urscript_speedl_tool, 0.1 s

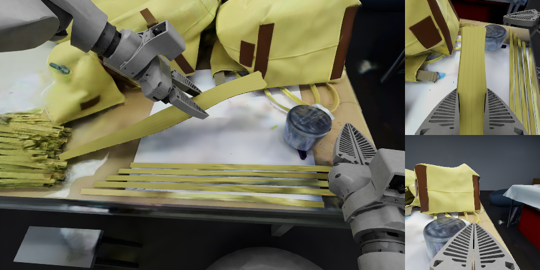R 264 420 260, 23 26 94, 97 -1 -24, 0. L -59 405 357, 54 84 7, 14 -1 -99, 58. Camera 512, -11 83 54, 99 13 0

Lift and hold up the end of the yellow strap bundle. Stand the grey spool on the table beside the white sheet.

speedl(in_tool([0.006, -0.019, -0.031, 0.16, 0.00, 0.03]), a=5) # right
rq_move(204) # right
speedl(in_tool([0.000, 0.000, 0.000, 0.00, 0.00, 0.00]), a=5) # left
rq_move(217) # left
